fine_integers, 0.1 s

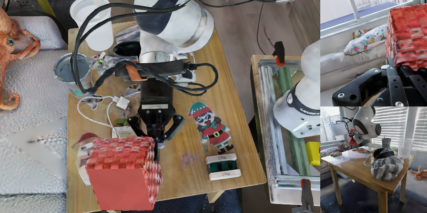R 476 270 141, -2 98 -19, 96 -3 -26, 4. Camera 452 415 660, 3 -45 -89, -100 -5 -1
47585,26953,14095,-14712,-11402,-9114,365

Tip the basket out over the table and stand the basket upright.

47652,26830,14176,-14653,-11368,-9152,0
